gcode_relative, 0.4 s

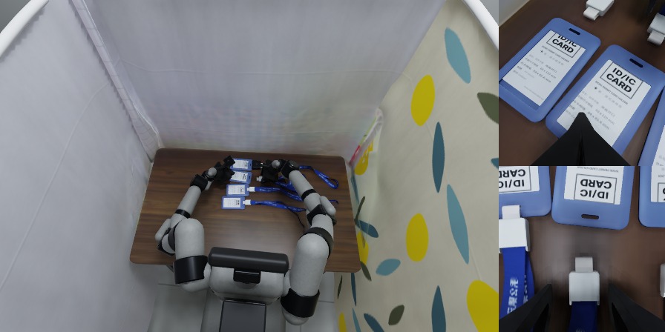R 539 -27 23, -3 45 -89, 100 6 -1, 45. L 552 126 19, 44 -63 -64, -82 -58 0, 0. Camera -152 -5 1264, 52 4 -85, 10 -99 2

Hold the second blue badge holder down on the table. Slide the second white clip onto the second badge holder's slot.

T1 G91 G1 X0.4 Y0.0 Z-7.0 A0.0 B0.4 C-0.4 S29.9
T2 G91 G1 X-0.7 Y0.4 Z-4.0
